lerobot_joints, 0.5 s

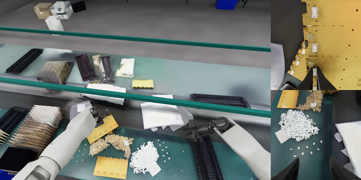R joints -3 -43 23 88 -4 -1 65, 472 -212 215, 6 77 -64, 100 -8 0, 47. L joints 22 32 -38 -64 -24 42 45, 612 327 86, 22 7 -97, -81 -55 -22, 6. Torso joints -65. Base. Camera 158 60 965, 66 0 -76, 0 -100 0
{"right_j1.pos": -2.8, "right_j2.pos": -42.6, "right_j3.pos": 23.1, "right_j4.pos": 88.4, "right_j5.pos": -4.3, "right_j6.pos": -1.5, "right_j7.pos": 65.1, "right_grip.pos": 52, "left_j1.pos": 22.5, "left_j2.pos": 31.9, "left_j3.pos": -38.2, "left_j4.pos": -63.8, "left_j5.pos": -23.5, "left_j6.pos": 42.5, "left_j7.pos": 45.0, "left_grip.pos": 7, "t1.pos": -65.0, "forward.pos": 0.0, "left.pos": 0.0, "turn_left.pos": 0.0}

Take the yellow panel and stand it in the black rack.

{"right_j1.pos": -2.8, "right_j2.pos": -42.6, "right_j3.pos": 23.1, "right_j4.pos": 88.4, "right_j5.pos": -4.3, "right_j6.pos": -1.5, "right_j7.pos": 65.1, "right_grip.pos": 52, "left_j1.pos": 7.8, "left_j2.pos": 29.5, "left_j3.pos": -36.0, "left_j4.pos": -85.4, "left_j5.pos": -34.4, "left_j6.pos": 46.7, "left_j7.pos": 25.5, "left_grip.pos": 0, "t1.pos": -65.0, "forward.pos": -0.2, "left.pos": 0.0, "turn_left.pos": 0.0}
